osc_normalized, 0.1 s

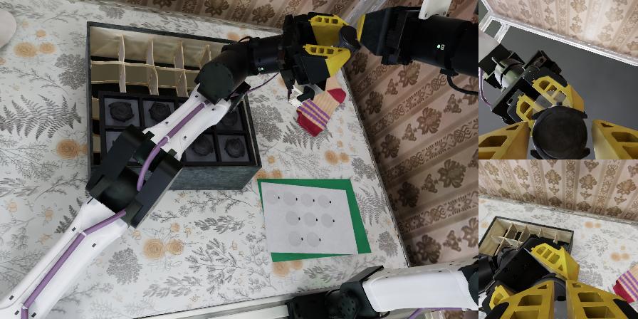R 352 -190 424, 76 24 -60, 28 -96 -4, 6. L 351 -177 385, -30 -63 72, 91 -41 3, 40. Camera 2 197 723, 39 -41 -82, -18 -91 38

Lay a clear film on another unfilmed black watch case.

[0.004, 0.002, -0.005, -0.007, -0.001, 0.001, 1.00, 0.000, -0.001, 0.002, 0.000, 0.000, 0.000, 0.45]
